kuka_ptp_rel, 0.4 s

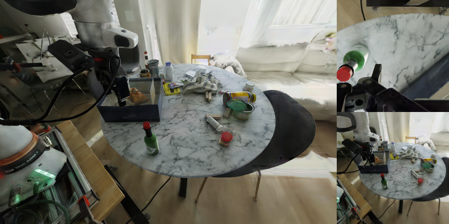R joints -9 -31 -18 -151 -9 115 -20, 301 -160 248, -12 6 -99, 1 100 6, 84. Camera 185 -529 494, 51 53 -68, 68 -73 -5

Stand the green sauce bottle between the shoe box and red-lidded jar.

PTP_REL {A1 -0.83, A2 7.74, A3 -6.26, A4 2.43, A5 0.37, A6 11.02, A7 -7.72}
